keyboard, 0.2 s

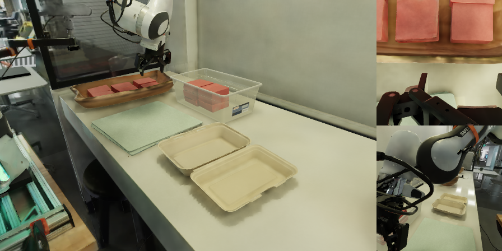R -169 283 1074, -25 89 38, 85 1 53, 88. Camera 409, -2 45 89, 100 5 0

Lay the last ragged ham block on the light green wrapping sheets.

> a26 f7 w12
